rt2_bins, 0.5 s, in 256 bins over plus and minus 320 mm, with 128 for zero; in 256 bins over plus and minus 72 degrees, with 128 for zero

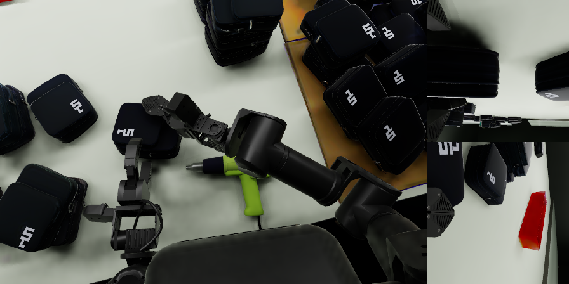R 456 144 81, 56 72 -41, 79 -61 0, 0. L 343 173 59, 91 -12 -40, 40 -5 92, 107. Camera 155 8 777, 23 -3 -97, -14 -99 0

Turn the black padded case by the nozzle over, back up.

0 128 128 128 128 128 128 255 138 126 127 129 127 128 43
